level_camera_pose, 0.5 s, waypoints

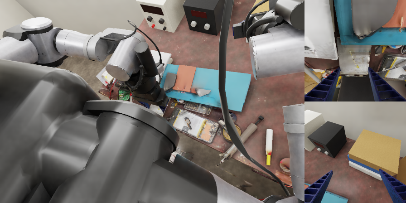R 134 481 411, 7 57 82, 100 -2 -7, 103. L -234 682 291, -4 99 -11, 93 0 -37, 62. Camera 705, -31 86 40, 94 34 0
R534620353507557582600498493103 L442670323496599489593500463062

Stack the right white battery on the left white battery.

L439655319499600497591500459050
